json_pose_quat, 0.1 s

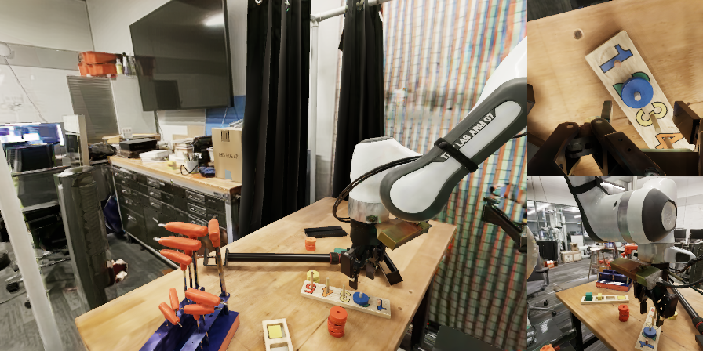R 357 -92 70, 0 0 -100, 20 98 0, 56. Camera 135 456 475, 69 -68 -24, -71 -70 -3
{"arm": {"position": [0.357, -0.092, 0.070], "rotation": [0.002, -0.102, -0.995, 0.001], "gripper": 0.056}}

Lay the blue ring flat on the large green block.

{"arm": {"position": [0.356, -0.092, 0.053], "rotation": [0.002, -0.104, -0.995, 0.000], "gripper": 0.055}}
